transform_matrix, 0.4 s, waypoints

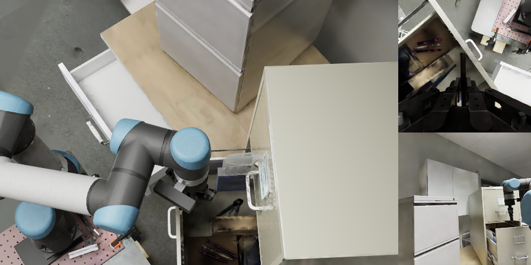R 370 -273 483, -3 -1 -100, -36 93 0, 9. Camera 196 -540 1645, 22 30 -93, 80 -60 0
matrix: -0.933 -0.360 -0.032 0.370 -0.359 0.933 -0.013 -0.273 0.035 0.000 -0.999 0.483; gripper: 0.009

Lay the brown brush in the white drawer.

matrix: -0.792 -0.609 -0.027 0.404 -0.609 0.793 -0.022 -0.080 0.035 -0.001 -0.999 0.488; gripper: 0.000
